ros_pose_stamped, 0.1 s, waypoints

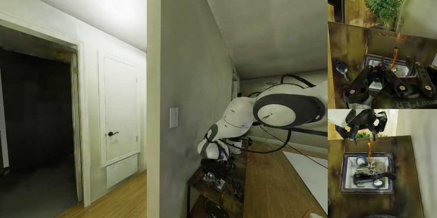R 552 -237 81, 2 1 -100, 99 15 2, 53. Camera 364 477 643, 69 -72 -6, -73 -69 1
pose: {position: {x: 0.5518, y: -0.2374, z: 0.0811}, orientation: {x: 0.651, y: 0.759, z: 0.011, w: 0.006}}
gripper: {position: 0.0526}

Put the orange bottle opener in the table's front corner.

pose: {position: {x: 0.5619, y: -0.2310, z: 0.0795}, orientation: {x: 0.659, y: 0.752, z: 0.000, w: 0.000}}
gripper: {position: 0.0521}
